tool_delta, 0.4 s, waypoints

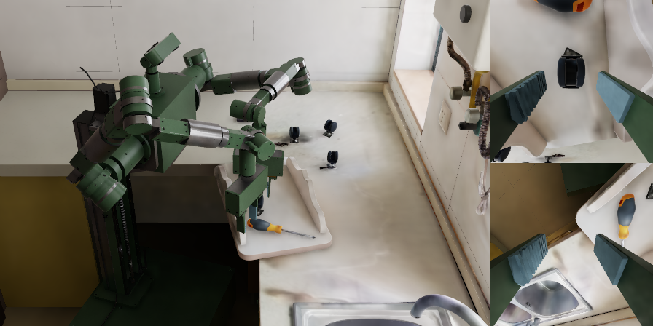R 6 1058 1256, 0 100 0, 50 0 86, 59. L 41 1132 1491, 0 100 0, -100 -1 9, 63. Camera 1226, 0 56 83, 100 0 0

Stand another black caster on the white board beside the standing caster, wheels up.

R500500500500500500499 L500500459500500500501
